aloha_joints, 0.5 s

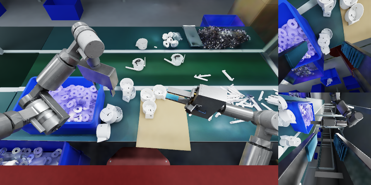R joints 108 -108 105 108 65 -93 28, 320 -118 399, 34 94 -4, -1 4 100, 36. L joints -133 -104 135 -82 -25 120 -31, 400 157 297, 0 -1 -100, -42 -91 1, 74. Torso joints 247. Base. Head 0 58. Camera 59 1 822, 53 0 -85, 0 -100 1
[-2.325, -1.811, 2.356, -1.431, -0.439, 2.090, -0.543, 1.00, 1.888, -1.881, 1.831, 1.883, 1.127, -1.620, 0.494, 0.48, 0.247, 0.000, 0.000, 0.000, 0.000, 1.010]

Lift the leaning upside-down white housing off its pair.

[-2.325, -1.809, 2.358, -1.434, -0.440, 2.090, -0.545, 1.00, 1.888, -1.880, 1.832, 1.882, 1.127, -1.620, 0.494, 0.48, 0.212, 0.000, 0.000, 0.000, 0.000, 1.008]
